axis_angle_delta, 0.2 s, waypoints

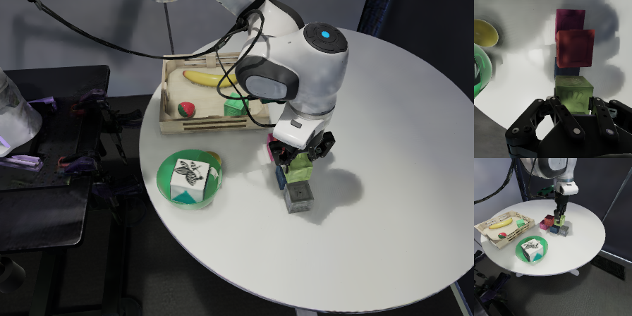R 690 -202 106, 2 2 -100, 99 11 2, 48. Camera 503 -663 783, 6 59 -80, 100 -10 1

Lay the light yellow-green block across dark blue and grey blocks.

position: 0.2 -0.2 -1.1; rotation: -0.37 0.41 -0.83 2.2; gripper: 0.8
